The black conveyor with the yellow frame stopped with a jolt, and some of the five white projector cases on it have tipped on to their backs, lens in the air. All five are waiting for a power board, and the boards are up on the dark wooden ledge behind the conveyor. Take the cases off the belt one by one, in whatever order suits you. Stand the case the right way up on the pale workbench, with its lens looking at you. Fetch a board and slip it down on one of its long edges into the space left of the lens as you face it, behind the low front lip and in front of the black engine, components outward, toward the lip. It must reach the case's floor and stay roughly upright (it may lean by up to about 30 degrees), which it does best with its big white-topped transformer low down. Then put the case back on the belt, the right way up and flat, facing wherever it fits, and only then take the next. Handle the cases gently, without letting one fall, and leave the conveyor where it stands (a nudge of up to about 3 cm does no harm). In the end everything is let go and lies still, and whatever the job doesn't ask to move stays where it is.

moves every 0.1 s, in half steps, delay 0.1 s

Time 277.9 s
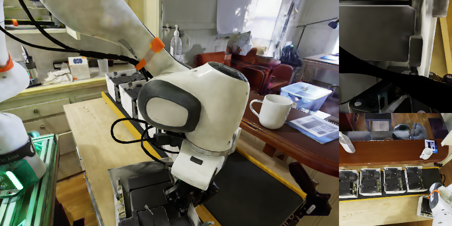C529 R513608317487599496595514530008e422484355

hold
R501480501499500501493
R500462500498500504493
R500432500497498506493
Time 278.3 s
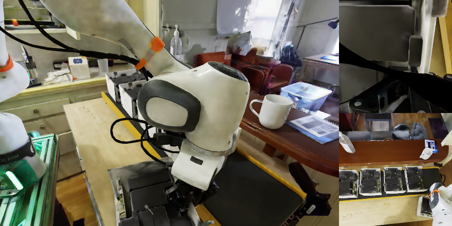C529 R513608317487599497594513530008e422484355

R501406499495496507493
R508402503495484507493
R514406506494474505493
R522422515493454504493
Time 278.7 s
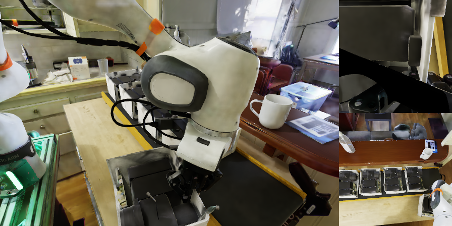C529 R514597320486599497593514534008e419482356

R527438521493440504493
R534448526490430504493
R538454527490426504493
R547458525490424504493
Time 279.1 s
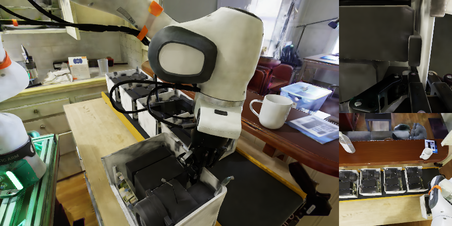C529 R519588326489599494579512560008e417480357

R552460525490422504493
R561464520490422504493
R569468516489422502493
R574474517489422502493
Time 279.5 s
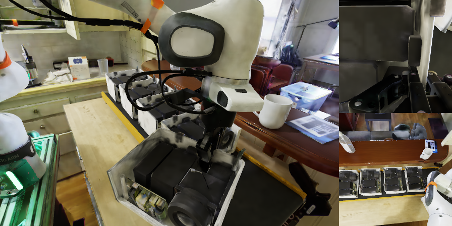C529 R526583334493599490550512586008e417480359

R580480517489422502493
R584486524489422502493
R588490529487422501493
R589492539489422499493
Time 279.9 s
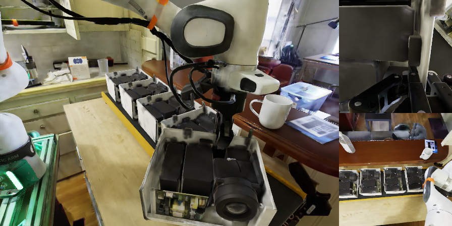C529 R535580341498599488513512598008e420482360

R592494546489422499493
R594498550490426498493
R595502552489428497493
R587512543489438497493
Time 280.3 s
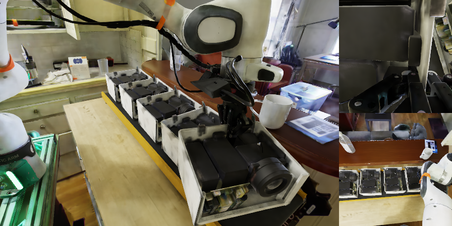C529 R544578351503599489475511596008e425485361

R580522533489446497493
R569534516488460495493
R561544505489470494493
R547550493490480495493
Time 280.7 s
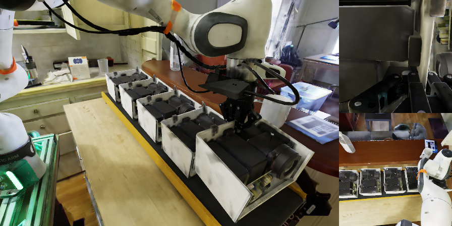C529 R551581359506599490451511586008e430490362

R539554486492488497493
R533538483492494497493
R532520482492496494493
R531506480492498494493
